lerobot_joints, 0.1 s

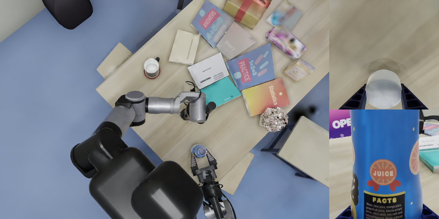R joints -15 -49 68 -80 -17 -43 -80, 265 -55 80, 45 89 -9, 89 -45 0, 63. L joints -45 22 -40 -79 41 91 -3, 361 86 37, 0 -1 -100, 73 -69 0, 40. Camera 154 71 1423, 10 10 -99, 72 -69 0
{"right_j1.pos": -15.2, "right_j2.pos": -48.6, "right_j3.pos": 68.2, "right_j4.pos": -79.5, "right_j5.pos": -17.4, "right_j6.pos": -43.1, "right_j7.pos": -80.2, "right_grip.pos": 61, "left_j1.pos": -45.1, "left_j2.pos": 21.9, "left_j3.pos": -39.9, "left_j4.pos": -78.6, "left_j5.pos": 41.2, "left_j6.pos": 91.4, "left_j7.pos": -2.6, "left_grip.pos": 38}

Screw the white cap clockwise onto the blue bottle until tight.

{"right_j1.pos": -15.2, "right_j2.pos": -48.6, "right_j3.pos": 68.2, "right_j4.pos": -79.5, "right_j5.pos": -17.4, "right_j6.pos": -43.1, "right_j7.pos": -80.2, "right_grip.pos": 58, "left_j1.pos": -42.9, "left_j2.pos": 24.1, "left_j3.pos": -34.1, "left_j4.pos": -93.7, "left_j5.pos": 43.9, "left_j6.pos": 99.3, "left_j7.pos": -15.2, "left_grip.pos": 0}
